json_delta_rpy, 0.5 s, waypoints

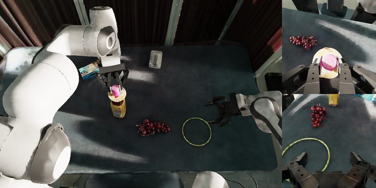R 438 -363 68, -5 83 -56, 100 5 0, 85. L 448 78 280, -43 -11 -89, -26 96 1, 28. Camera 21 -37 1142, 43 1 -90, 5 -100 1

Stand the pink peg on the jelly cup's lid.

{"right": {"position": {"x": 0.0, "y": -0.2, "z": 0.1}, "grip": 0.53}, "left": {"position": {"x": 2.0, "y": -1.3, "z": -0.4}, "rotation": {"roll": -0.3, "pitch": 0.0, "yaw": 0.2}, "grip": 0.73}}
